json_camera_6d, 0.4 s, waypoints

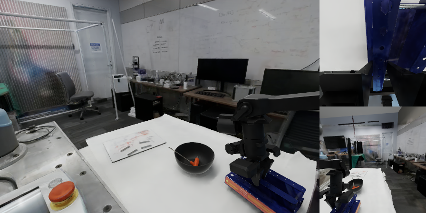R 310 232 488, 17 98 11, 84 -20 51, 21. Camera 490, -2 -94 -34
{"arm": {"position": [0.310, 0.232, 0.488], "rotation": [-0.520, -0.012, 0.854, 0.838, -0.201, 0.507], "gripper": 0.021}}

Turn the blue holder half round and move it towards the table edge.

{"arm": {"position": [0.323, 0.228, 0.497], "rotation": [-0.728, 0.060, 0.683, 0.645, -0.277, 0.712], "gripper": 0.000}}
